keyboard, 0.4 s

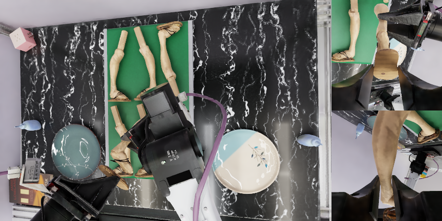R -191 475 -78, -67 74 -5, 47 38 -80, 20. L -215 407 -159, 36 70 62, 71 -63 30, 42. Camera 705, -20 98 -1, 98 20 0

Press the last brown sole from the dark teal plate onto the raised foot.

R> x20 L> x42
